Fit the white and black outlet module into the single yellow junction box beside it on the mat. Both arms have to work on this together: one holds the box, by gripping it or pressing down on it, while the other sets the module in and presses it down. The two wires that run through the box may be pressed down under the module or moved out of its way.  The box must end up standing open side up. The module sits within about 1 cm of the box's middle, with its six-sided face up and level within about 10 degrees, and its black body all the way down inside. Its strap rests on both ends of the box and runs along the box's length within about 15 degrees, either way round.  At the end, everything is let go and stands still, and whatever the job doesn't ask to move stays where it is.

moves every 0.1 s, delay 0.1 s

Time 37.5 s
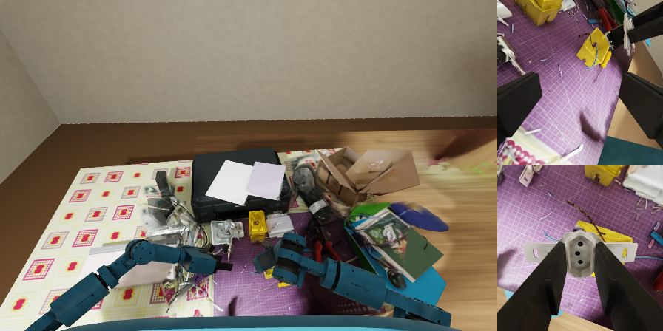C543 R520700345490596525589497546022e591637286 L483704343578561515554449433070e387647266 E500543

R517499511483518495490 L544530502528520504500
R511499508488512497490e489479524 L543526501525518503500
R508500506493507498490e497484518 L538522502523516502500
R505499504497504499490 L527516501516512501500
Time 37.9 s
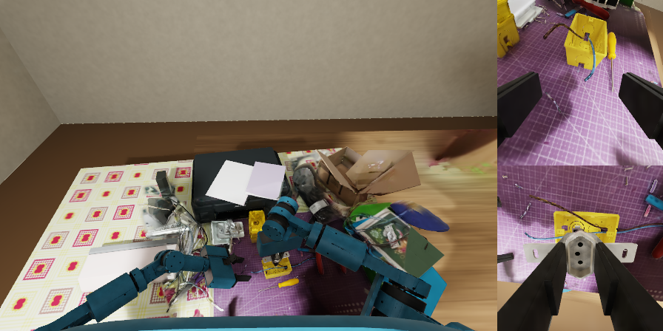C543 R526700349499600503597500525022e583629296 L501716343579559518531486406070e398646272 E500543

L516510502509506501500
L508504501504503501500
L502501499
hold
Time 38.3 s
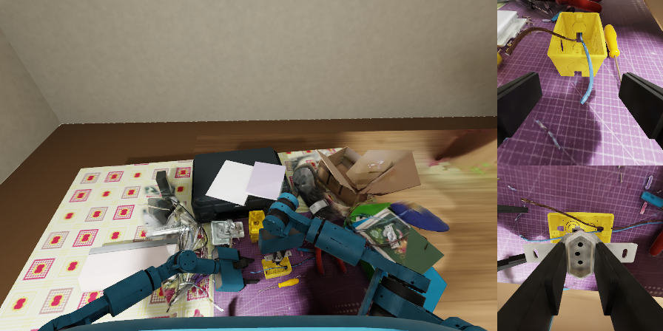C543 R527700350500600502597500522022e583627298 L507720344580558518522499403070e405645276 E500543

hold
hold
R500502501 L504505502
R501504501 L509509503
R501507500 L515509504500501500500
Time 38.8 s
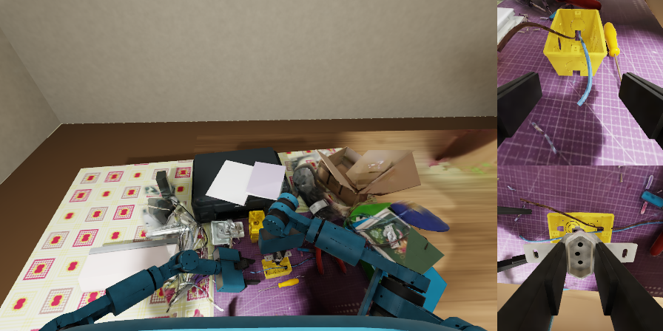C543 R527700350500600502598500522022e583627298 L508721344580558517522499402070e407645277 E500543

R501510500 L517510505
R501511501499500500490e501495505 L516506505
R501510501e501494507 L515503504
R502507501 L514501503
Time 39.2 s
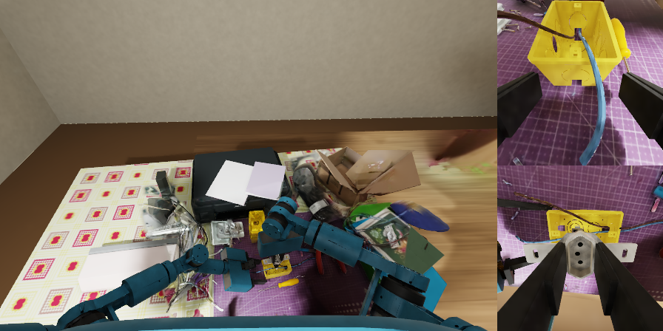C543 R527705349499600500597501522022e583627298 L515726346580558516521499402070e417641282 E500543

R501505500 L512501502
L506500502500500499495e507493509
L502500501500500500495e500496506
L501499501500500500491
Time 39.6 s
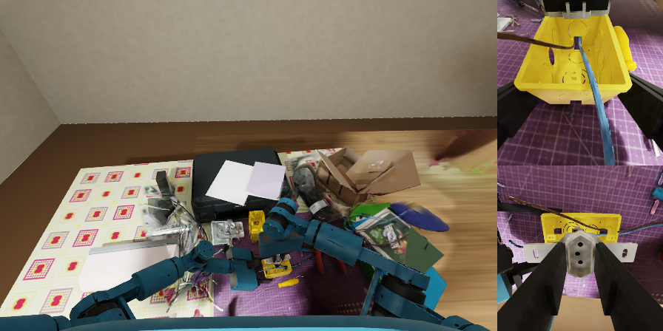C543 R527706350500600501598500522022e583626298 L520726347580557517521498402068e423638285 E500543

L500500500500500500491
L500500500500500500491
L499500500500500500491
L500499500500500500491
